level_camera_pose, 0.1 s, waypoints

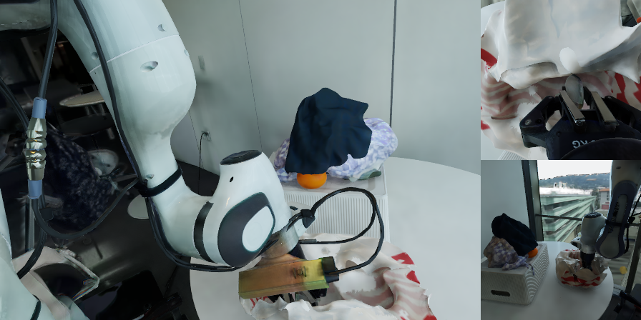R 41 512 399, 21 98 -5, -96 21 16, 40. Camera 571, -7 40 91, 99 17 0
R510628350521598495404521516040

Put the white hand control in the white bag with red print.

R511628350522597494404522518001
